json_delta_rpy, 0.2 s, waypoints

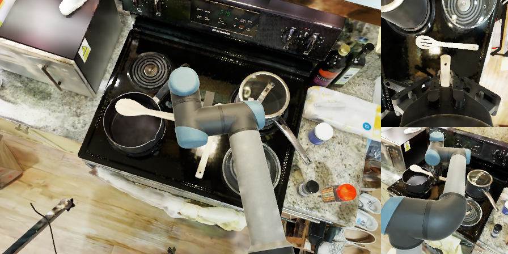R 539 402 206, 0 -1 -100, -100 -8 0, 23. Camera 213 288 1211, 29 9 -95, 30 -96 0

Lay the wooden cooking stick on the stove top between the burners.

{"arm": {"position": {"x": 0.6, "y": -1.0, "z": 2.1}, "rotation": {"roll": 0.4, "pitch": -0.1, "yaw": 0.1}, "grip": 0.00}}
